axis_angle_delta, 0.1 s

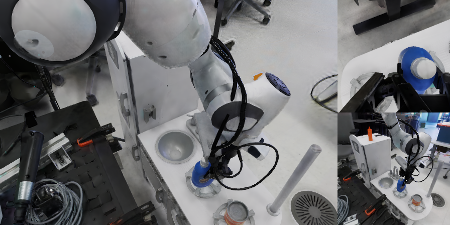R 569 -39 183, -34 11 -93, 30 95 0, 43. Camera 300 -343 868, 29 60 -74, 90 -43 0

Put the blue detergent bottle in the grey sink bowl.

position: -0.8 8.7 3.7; rotation: 0.06 0.10 -0.99 17.6; gripper: 0.3
